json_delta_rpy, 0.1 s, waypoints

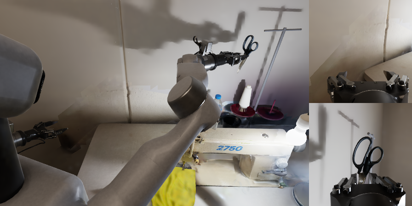R 826 -469 455, 68 -73 -1, -73 -68 7, 29. L 417 316 133, 92 -28 -28, -28 -96 3, 88. Camera -107 -373 779, 77 28 -57, 34 -94 0

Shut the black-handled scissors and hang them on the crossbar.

{"right": {"position": {"x": 2.1, "y": -4.6, "z": 16.8}, "rotation": {"roll": -0.1, "pitch": 0.1, "yaw": 0.0}, "grip": 0.00}}
